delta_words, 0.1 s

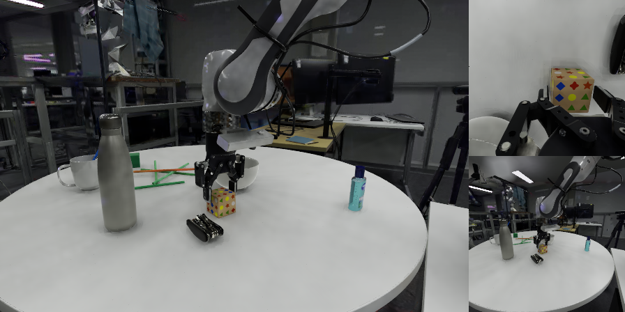R -32 264 625, 0 100 0, -78 0 -63, 71. Camera 306, 0 25 97, 100 -1 0

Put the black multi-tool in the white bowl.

R left 1 up 21 near 1 tipaway 0 open 1
